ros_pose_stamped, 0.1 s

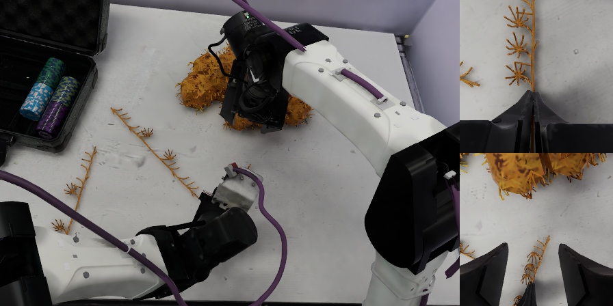R 397 -135 111, 36 -10 -93, -24 -97 1, 55. L 244 -90 24, 73 -40 -56, -48 -87 -1, 4. Camera 3 1 717, 47 -14 -87, -5 -99 13
right_pose: {position: {x: 0.3972, y: -0.1352, z: 0.1114}, orientation: {x: 0.974, y: -0.119, z: 0.189, w: 0.027}}
right_gripper: {position: 0.0552}
left_pose: {position: {x: 0.2437, y: -0.0901, z: 0.0243}, orientation: {x: 0.855, y: -0.223, z: 0.454, w: 0.114}}
left_gripper: {position: 0.0036}

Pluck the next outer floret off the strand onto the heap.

right_pose: {position: {x: 0.3482, y: -0.1202, z: 0.0720}, orientation: {x: 0.980, y: -0.171, z: 0.103, w: 0.015}}
right_gripper: {position: 0.0555}
left_pose: {position: {x: 0.2434, y: -0.0903, z: 0.0242}, orientation: {x: 0.855, y: -0.223, z: 0.453, w: 0.115}}
left_gripper: {position: 0.0000}
